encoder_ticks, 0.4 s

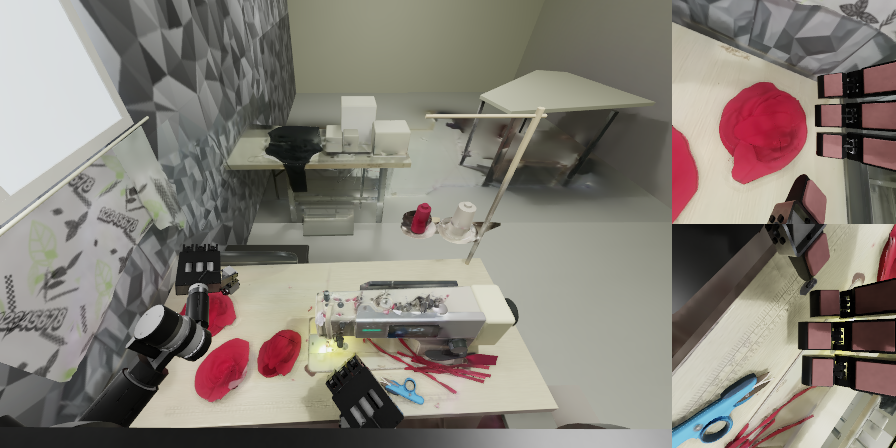R joints 104 -90 -166 -65 -116 43 114, 343 -18 29, 13 85 -51, 99 -14 2, 15, tips -21 94 158, -31 114 143, -40 125 112, -37 145 88. L joints 59 77 123 86 46 -56 130, 625 392 144, 64 -44 -63, -44 -88 17, 42, tips -22 -99 157, -31 -140 156, -36 -161 132, -36 -179 105. Torso joints 13. Base. Camera 107 0 883, 73 1 -68, 0 -100 -1
3229,1022,165,1314,726,2533,3344,15,-21,94,158,-31,114,143,-40,125,112,-37,145,88,2725,2921,3452,3030,2566,1416,3526,42,-22,-99,157,-31,-140,156,-36,-161,132,-36,-179,105,13,0,0,2048

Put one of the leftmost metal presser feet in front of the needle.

3228,1014,164,1336,710,2539,3357,14,-22,93,158,-32,114,143,-40,125,112,-37,145,88,2725,2921,3452,3030,2566,1416,3526,42,-23,-98,157,-31,-140,156,-36,-161,132,-36,-179,105,13,0,0,2048
